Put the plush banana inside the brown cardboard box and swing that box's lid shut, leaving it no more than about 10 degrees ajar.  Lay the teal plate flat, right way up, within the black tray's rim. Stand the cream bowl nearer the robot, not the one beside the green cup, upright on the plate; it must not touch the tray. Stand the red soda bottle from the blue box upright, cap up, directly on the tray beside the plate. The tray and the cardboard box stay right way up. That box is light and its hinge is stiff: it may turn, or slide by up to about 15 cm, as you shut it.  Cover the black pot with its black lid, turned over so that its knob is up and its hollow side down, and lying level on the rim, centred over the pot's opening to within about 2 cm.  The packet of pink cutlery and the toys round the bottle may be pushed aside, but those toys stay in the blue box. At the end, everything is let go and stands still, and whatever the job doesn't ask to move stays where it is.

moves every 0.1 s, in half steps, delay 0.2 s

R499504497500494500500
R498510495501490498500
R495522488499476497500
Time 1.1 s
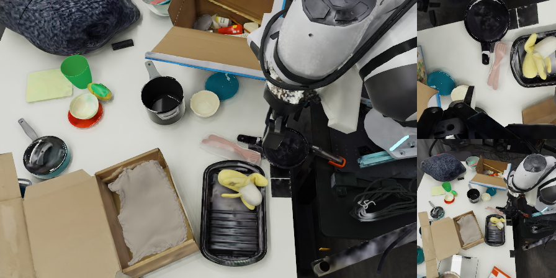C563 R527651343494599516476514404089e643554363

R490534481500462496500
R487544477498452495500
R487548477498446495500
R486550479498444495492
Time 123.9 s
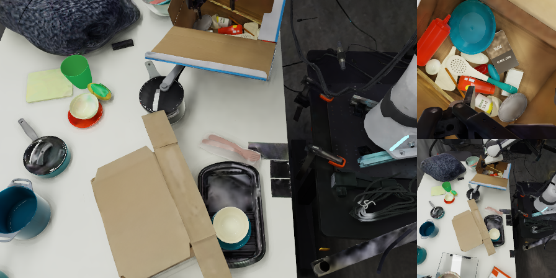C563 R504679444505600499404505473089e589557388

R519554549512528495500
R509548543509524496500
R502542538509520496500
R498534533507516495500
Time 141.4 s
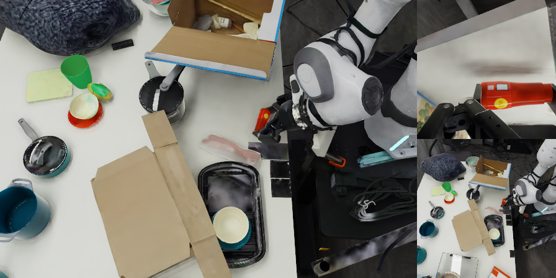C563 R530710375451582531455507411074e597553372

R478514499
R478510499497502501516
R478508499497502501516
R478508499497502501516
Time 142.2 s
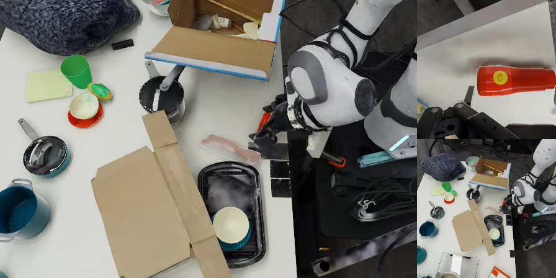C563 R528712376451582531454506411089e593554373

hold
R503496499
R503496499
R502496501
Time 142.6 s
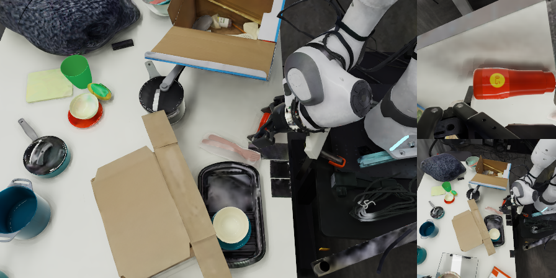C563 R527714375452582530454506411089e591555373

R502496501
R502496501
R502496501
R502496501
R502496501
R502496501
R502496501
R502496501
R502496501
R502496501
R504496502
R504498500
R504498500
hold
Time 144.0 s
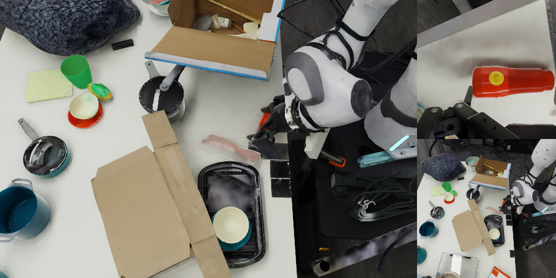C563 R527713375452582530454506411089e592555373

hold
hold
hold
hold
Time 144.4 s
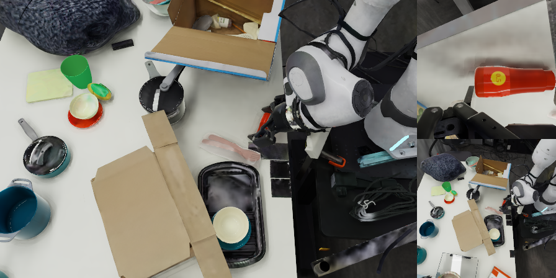C563 R527713375452582531454506411089e592554373

R500488496500498500500
R499474493
R495456472504492493500
R491440454508484486500
R489442435514476478496
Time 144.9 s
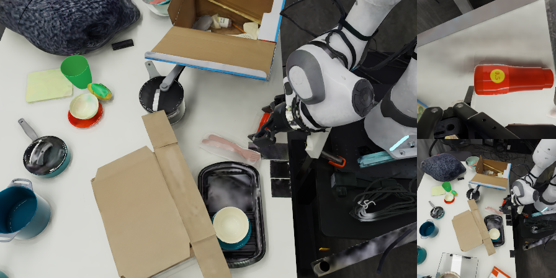C563 R527712375453583531454507411089e594554373

R490448426517468473500
R499462434518466467491
R506472446518464462494
R510480465519464460490
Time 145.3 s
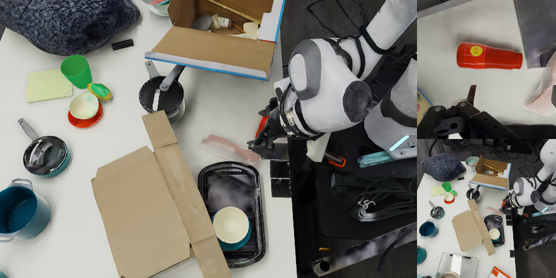C563 R525704366460586531465517408084e602552370

R512484477520464459495
R515486490522466459491
R513488493523466458495
R509488496521466457491
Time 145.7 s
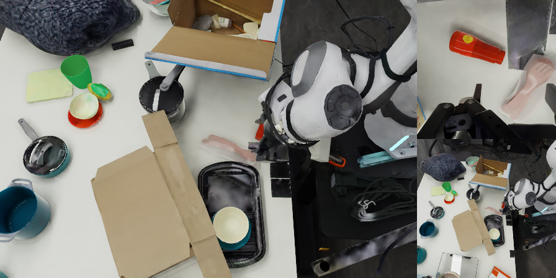C563 R526700359472591532487529405073e607551368

R505490498522466455495
R504492500520468454490
R503496499520468454494
R503502499519468451490
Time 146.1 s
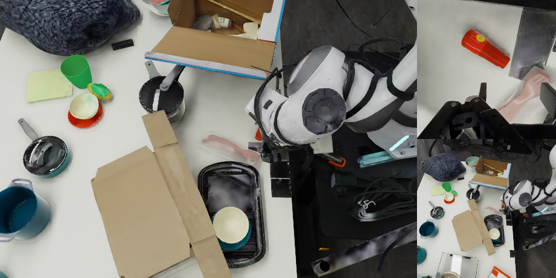C563 R528698358485592536510537408063e608551367

R501508498519468449495
R499512497519470449494
R496516498517470448500
R496520498517470448500
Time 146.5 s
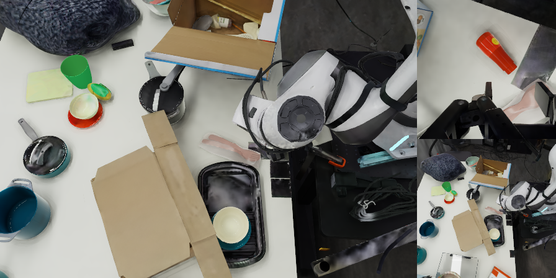C563 R529695359498591542533540415053e606551366

R496522500517470448500
R495524502517470448500
R495526502517470448500
R496530507517470448500
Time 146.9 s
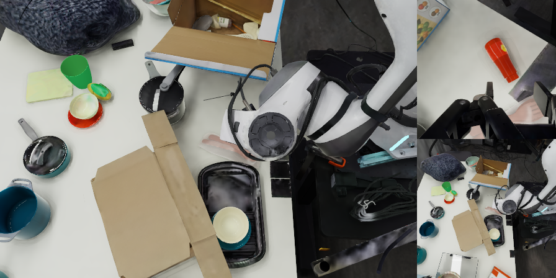C563 R529696361510587549556536425050e598553366

R496532512515472447500
R497536519515472447500
R497538526516472449500
R495534522514478462500
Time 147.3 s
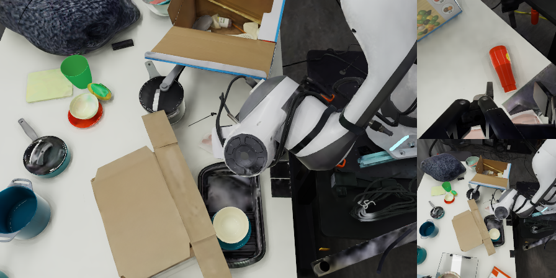C563 R530698362522580556574524437050e588556365

R494532524514482469500
R493528526513486475500
R495524527512486477500
R494522528511488479500
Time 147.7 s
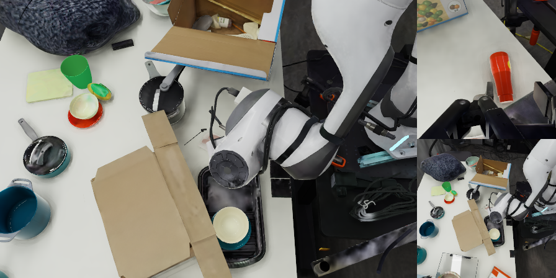C563 R532701365530573561584510446050e580561364

R493520526512490482500
R492518528511492483500
R492520528512492486500
R492520528511492488500
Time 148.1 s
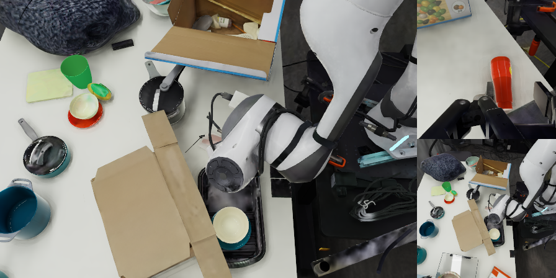C563 R533703367533570564587503451050e576563364

R492516523510494490500
R491514518511496492500
R488510514509498496500
R488510514509498496500
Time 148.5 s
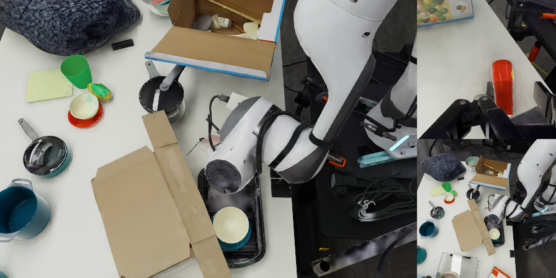C563 R534704369534568565589499454050e574564364

R488508514508498498500
R488508514510498499500
R490510510508500498500
R493510505505500498500
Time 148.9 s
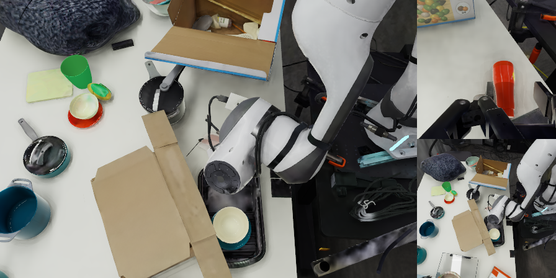C563 R533704370534567566589499455050e573565364

R495508502
R498504499
hold
R501494498
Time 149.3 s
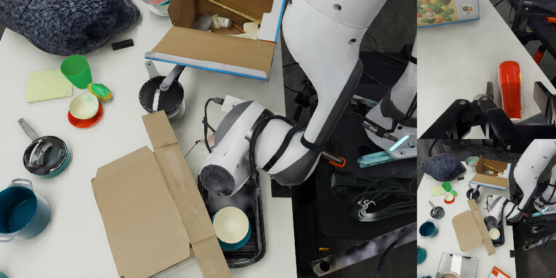C563 R532706371535564568590498455050e570567364

R503494499
R503494499
R502494501
R502494501
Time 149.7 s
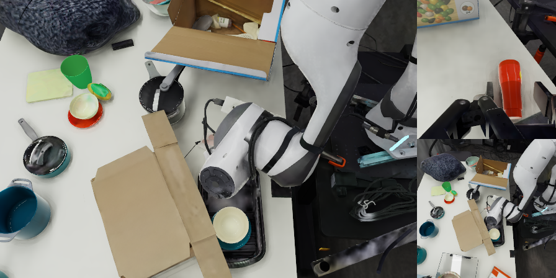C563 R532706371535564568589499455050e570567363

R502494501
R502494501
R504494502
R504496502
R504498502
R506500501
R506502501
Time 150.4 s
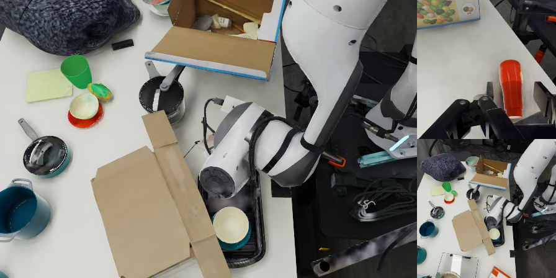C563 R531705370535564568589500455050e570567363

R504502500
hold
hold
hold
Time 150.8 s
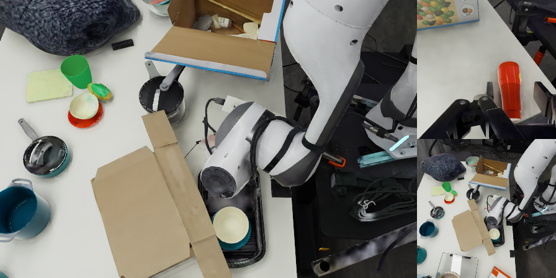C563 R532705371535564569589499455050e571566363

hold
R500508500500500500496
R502514501
R503522504
R503528504
R501532503
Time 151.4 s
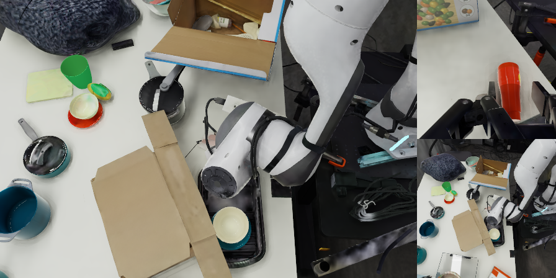C563 R533705371535564569589499455046e571566363

R499536502
R497538501
R496540500
R496534500
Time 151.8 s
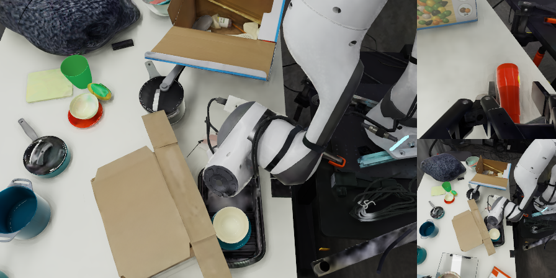C563 R534707372535564569589499455046e570567363

R494528499
R493524496
R493520496
R493520496499498502460
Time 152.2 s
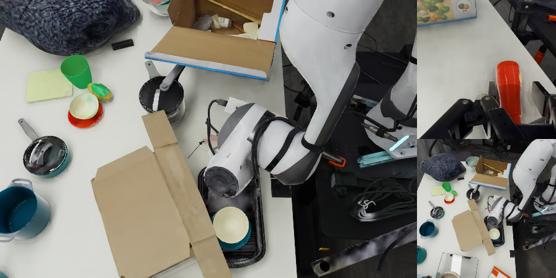C563 R534709372535564569589499455046e569568363

R493520496499498502460
R495518497499500502460
R496514498500500500468
R496510498500500500477
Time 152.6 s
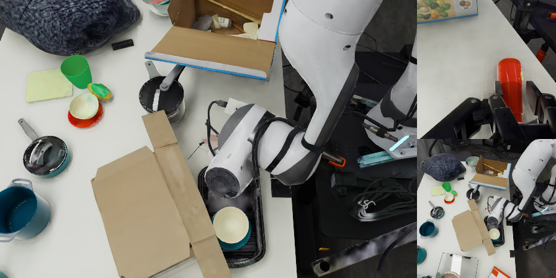C563 R534710372534564569590499456028e568568363

R496508498500500500478
R496508498500500500478
R496508498500500500478
R496508498
R496508498
R496508498
R496508498
R496508498
R496508498
R496508498
R496508498
R496508498
R496508498
R496508498
R496508498
R494496494499502502490
R490482493499502506490
R479452480499508518490
R468424467498512529490
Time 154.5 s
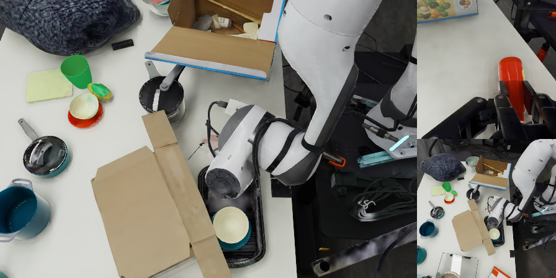C563 R533710372534564569590500456023e569568363

R458408452494516540490
R456400442492520545490
R461410438488522548490
R468424437485524549490
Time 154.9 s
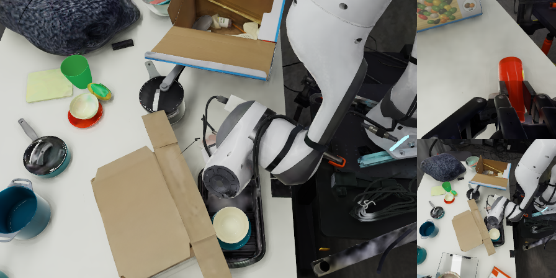C563 R527704368528569567586512451023e573565363

R474442438482524547490
R479454441480526546490
R484464446478526545490
R485470447478526545490
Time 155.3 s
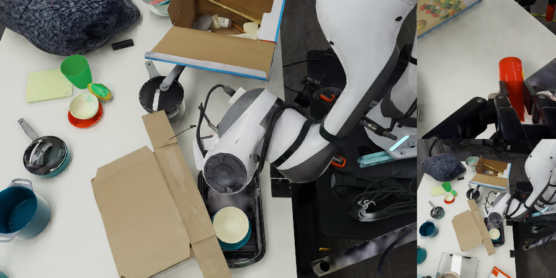C563 R519695358516579559575529441023e582559363

R489474449476526544490
R492476448476526544490
R494478452476526544490
R495480454476526544490
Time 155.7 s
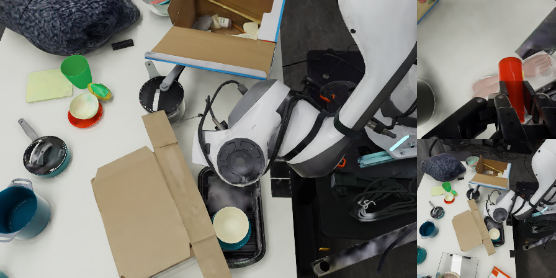C563 R513693350503587548559537428023e589556364

R495482459476526544490
R495482463478524545490
R497484467478524545490
R500484470478524545490
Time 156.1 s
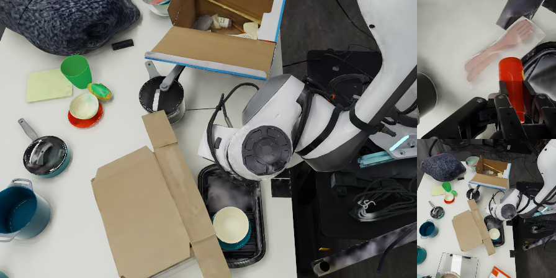C563 R510693341489592537540538416023e594554364

R503486474476524544490
R502486479477526542490
R504486484477526542490
R504488488476526544490
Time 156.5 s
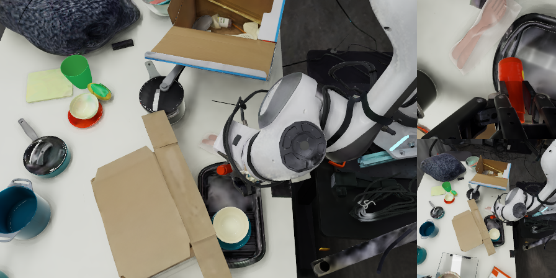C563 R508693334472592528521534408023e597553364

R504490493476526544490
R505492496475528543490
R505494498473528542490
R504496497473528542490
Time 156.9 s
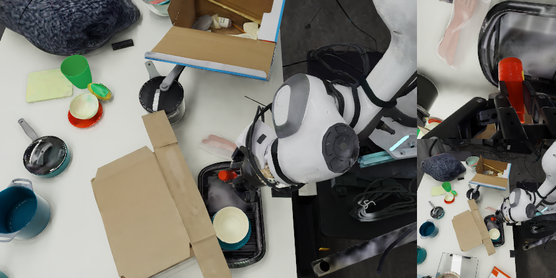C563 R508693330455587521502525403023e598553365

R506504497474528540490
R505510496475528539490
R501518498484522530490
R498520499490514522490
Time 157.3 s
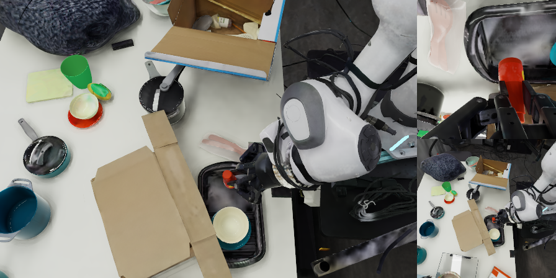C563 R509695329441579516485509402023e598553364

R496518500494510515490
R493516501498506512490
R493510501500504509490
R491510500501502507490
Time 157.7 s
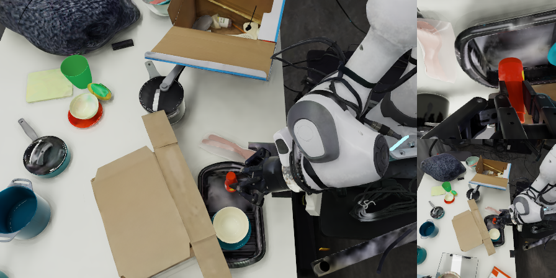C563 R510699329435575515477500403023e595554363

R489508499502502505490
R488508498503500506490
R486504497503500506490
R485498494503500506490
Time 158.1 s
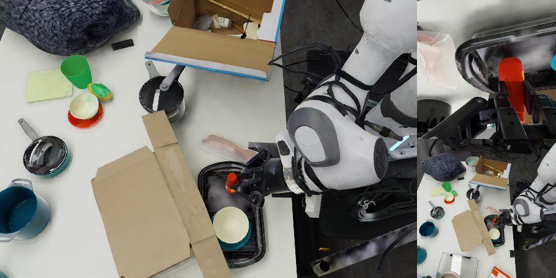C563 R511701329435574516475499403023e592555362

R485494494502500505490
R485492494502498505490
R484490496502498505490
R486490497
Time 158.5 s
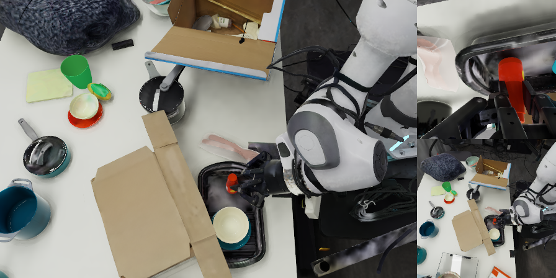C563 R511703329434574516475499403023e591556362

R488492498
R491496500
R495498502
hold
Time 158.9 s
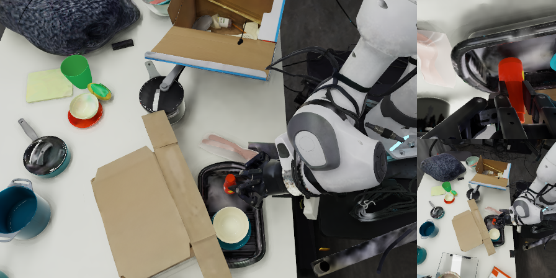C563 R510702329433572516476499403023e591556362

hold
hold
hold
hold
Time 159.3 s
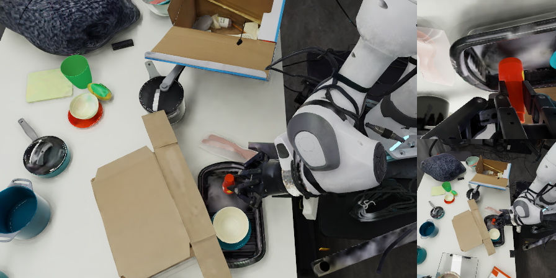C563 R509701329432572516476499403023e590556362

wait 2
R500502500
R500506500
R499510502
R499514502501500503490
R496516503
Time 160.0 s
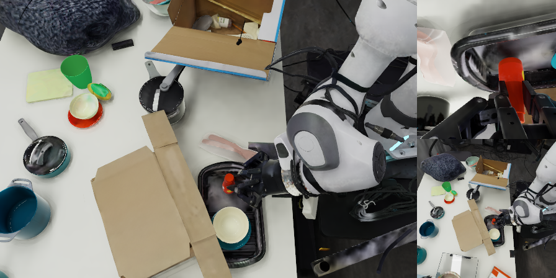C563 R509702329432572516476499403023e590556362

R497516501
R498514499
R499510497
R499506497
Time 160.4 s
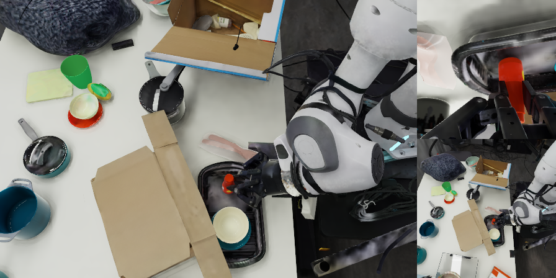C563 R509704330432571516476499403023e588557362

R501504498
R503504499
R503504499
R503504499
R503504499
R503504499
R503504499
R503504499
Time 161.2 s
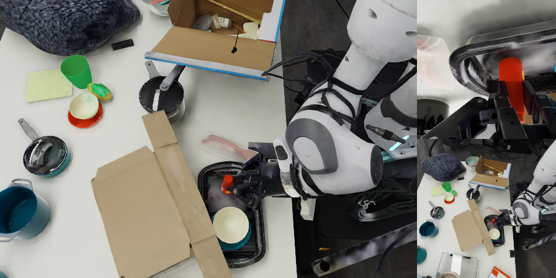C563 R508704329431571516476499403023e587557362

R503504499
R503504499
R503504499498500499514
R504504500499500497506
R504504502499500497507
hold
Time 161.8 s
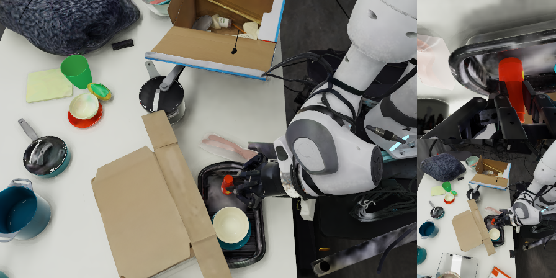C563 R509705329431571516476499403026e587557361

R496492500
R493488501
R494488499
R497490501
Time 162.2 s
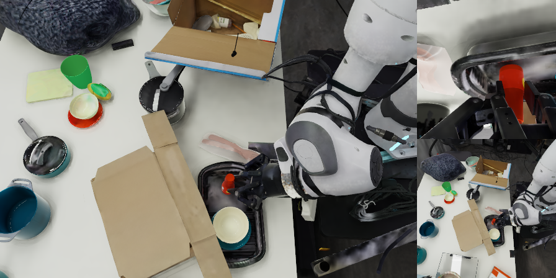C563 R509706329432572517476499403029e586558361

R500490500
R502492501
R501492503
R501494503502500501522
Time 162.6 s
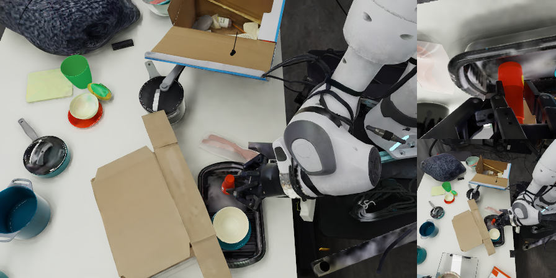C563 R509706329432572516475499403029e586558361

R503496504502500501522
R504498505502500501519
R505500503502500501509
R504500505
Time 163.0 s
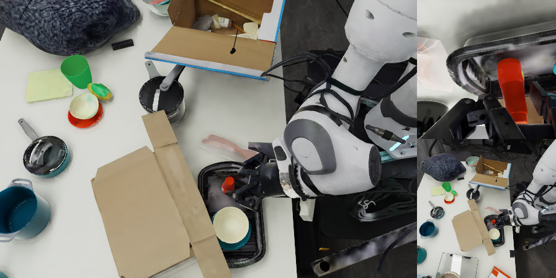C563 R508705329432571516476498403047e586557361

R504500505
hold
hold
hold
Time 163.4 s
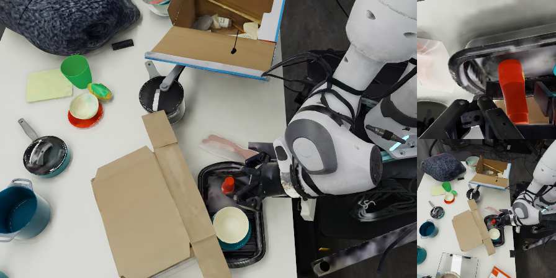C563 R509705329432571516476499403051e587557361

hold
hold
hold
hold
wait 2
